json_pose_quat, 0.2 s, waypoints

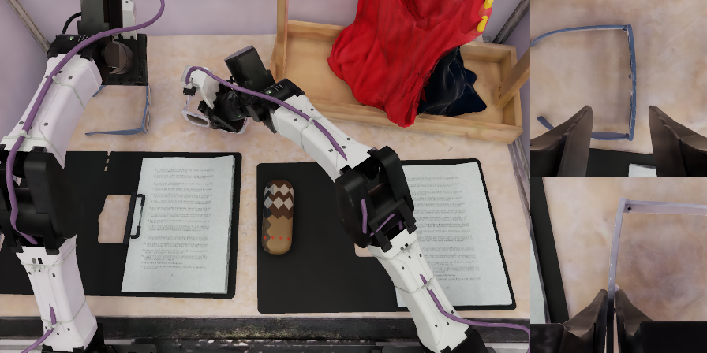R 492 121 61, 21 76 -61, 97 -22 6, 8. L 557 291 137, 62 10 -78, 3 -99 -11, 46. Camera 3 -17 841, 41 3 -91, 1 -100 -3
{"right": {"position": [0.492, 0.121, 0.061], "rotation": [0.252, -0.693, -0.570, -0.362], "gripper": 0.008}, "left": {"position": [0.557, 0.291, 0.137], "rotation": [0.057, -0.943, 0.003, -0.327], "gripper": 0.046}}

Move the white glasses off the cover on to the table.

{"right": {"position": [0.497, 0.127, 0.052], "rotation": [0.237, -0.700, -0.558, -0.377], "gripper": 0.000}}
